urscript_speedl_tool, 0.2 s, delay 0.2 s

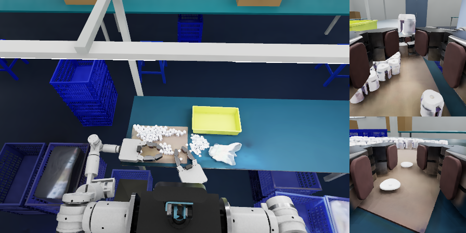R 16 1311 586, -39 4 92, 92 4 39, 41. L -100 1259 539, 100 0 -8, -8 4 -100, 26. Camera 1332, -1 83 55, 100 1 0

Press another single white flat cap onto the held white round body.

speedl(in_tool([-0.005, 0.000, -0.001, -0.03, 0.00, 0.00]), a=5) # right
rq_move(193) # right
speedl(in_tool([0.000, 0.000, 0.000, 0.00, 0.00, 0.00]), a=5) # left
rq_move(190) # left
